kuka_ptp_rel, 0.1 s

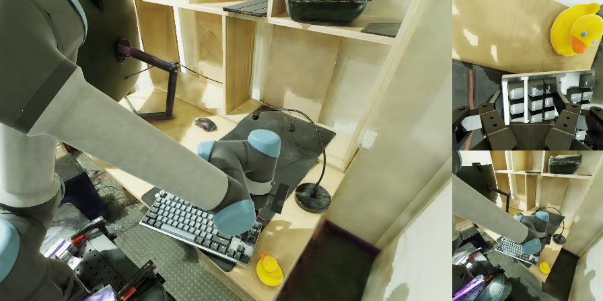R joints -224 -63 111 -131 -101 34, 440 -300 49, -22 -5 -97, -95 -21 22, 66. Camera 106 -467 668, 61 45 -65, 60 -80 0

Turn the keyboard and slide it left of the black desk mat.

PTP_REL {A1 3.15, A2 1.14, A3 -2.04, A4 0.66, A5 -0.15, A6 -1.22}
GRIP(25.9)
